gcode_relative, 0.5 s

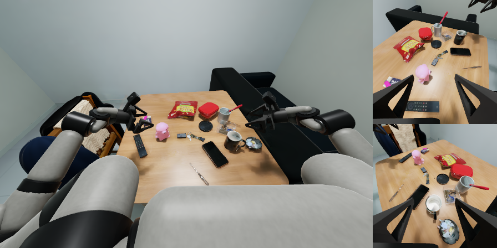R 468 -241 235, 43 70 -56, 85 -53 -1, 89. L 469 239 239, 43 -71 -56, -85 -52 -1, 89. Base. Camera 67 60 615, 70 0 -71, -1 -100 -1

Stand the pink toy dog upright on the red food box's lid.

T2 G91 G1 X0.0 Y0.0 Z0.0 A0.0 B0.0 C0.0 S89.3
M100 (base) 17.5 0.9 0.0
